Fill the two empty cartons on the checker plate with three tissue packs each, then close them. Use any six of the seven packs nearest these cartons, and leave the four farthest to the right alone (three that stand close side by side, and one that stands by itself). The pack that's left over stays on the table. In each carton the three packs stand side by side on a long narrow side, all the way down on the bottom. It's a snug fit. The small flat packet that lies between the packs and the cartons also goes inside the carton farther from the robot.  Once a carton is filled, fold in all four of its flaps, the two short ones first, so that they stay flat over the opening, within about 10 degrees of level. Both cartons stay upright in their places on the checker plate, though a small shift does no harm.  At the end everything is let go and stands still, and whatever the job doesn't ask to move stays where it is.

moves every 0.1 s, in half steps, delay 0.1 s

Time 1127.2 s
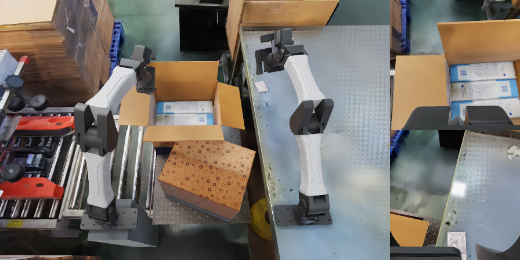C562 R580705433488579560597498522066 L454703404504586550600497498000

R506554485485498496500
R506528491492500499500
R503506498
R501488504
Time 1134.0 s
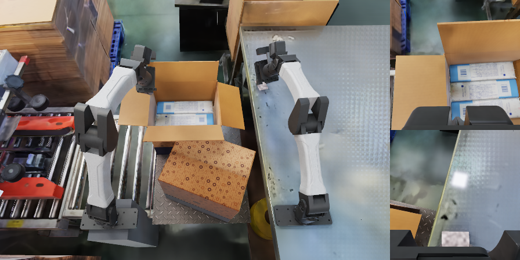C562 R581721431488584552597499523043 L454703404504586550600497498000

R411430475506490501500
R400422483511488502500
R398418487515488504500
R403414491518490504500
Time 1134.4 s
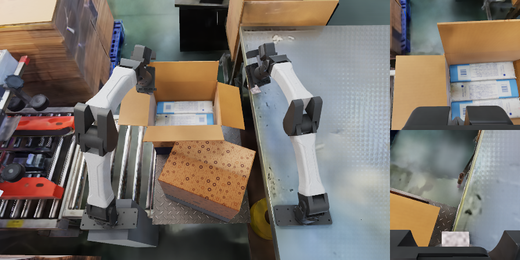C562 R569722425485587547595499531043 L454703404504586550600497498000

R416414496521494504500
R415416494521494504500
R412420494519494506500
R411426495520492507500
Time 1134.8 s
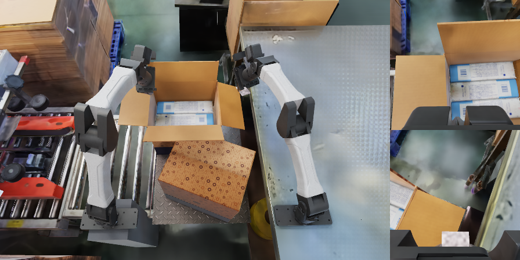C562 R556720421482587546592499539043 L454703404504586550600497498000

R408430494520492507500
R405432494520492507500
R409434496522492509500
R406440496522492509500
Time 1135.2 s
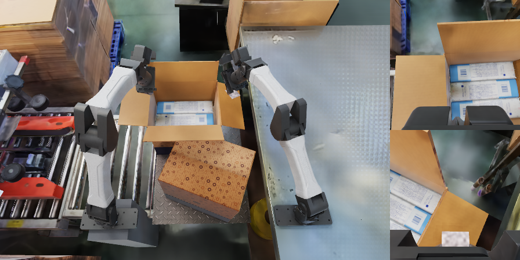C562 R543720417478587544589499546043 L454703404504586550600497498000

R405446494522492509500
R409452496520492510500
R408464492517492510500
R409476489514492509500
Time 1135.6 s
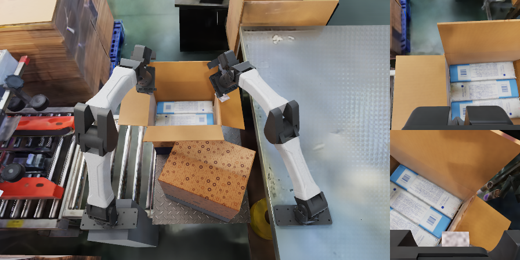C562 R530720412474586544585498553043 L454703404504586550600497498000

R413484491514494509500
R413500491513494508500
R413518488510494507500
R419528489508494507500
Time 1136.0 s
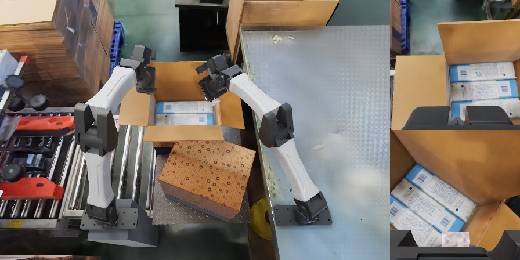C562 R519721407471586542580498559043 L454703404504586550600497498000

R422538486508494507500
R424540490508494507500
R428536492509494508500
R438550497509492508500
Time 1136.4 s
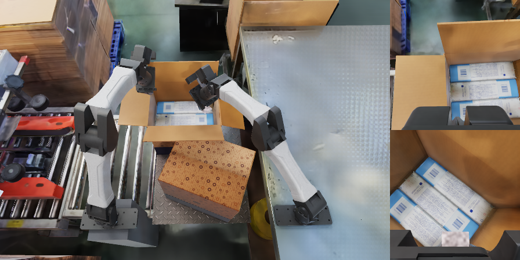C562 R509731401469587538576498565043 L454703404504586550600497498000

R446562501509492508500
R454564505509492508500
R467578510509492508500
R477586513509492508500
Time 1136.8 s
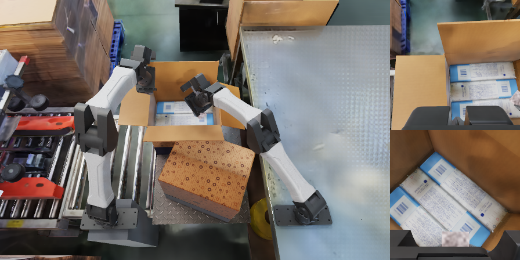C562 R505741400468587537574498567043 L454703404504586550600497498000

R482582516509490508500
R479572519510492510500
R477556520511494512500
R476542518511494512500
